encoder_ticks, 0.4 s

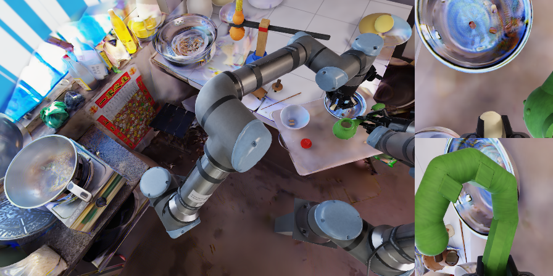R joints -117 -103 -134 -18 141 32, 431 -446 130, 49 62 -61, -56 -31 -77, 24. L joints -133 -130 -62 -76 84 3, 456 -329 173, -4 -11 -99, -71 -69 11, 19. Camera -108 3 973, 38 19 -91, 21 -97 -11
719,880,519,1839,3654,2415,24,540,573,1346,1179,3001,2078,19

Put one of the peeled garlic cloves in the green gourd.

719,880,519,1839,3654,2415,0,482,602,1329,1192,2960,1961,0
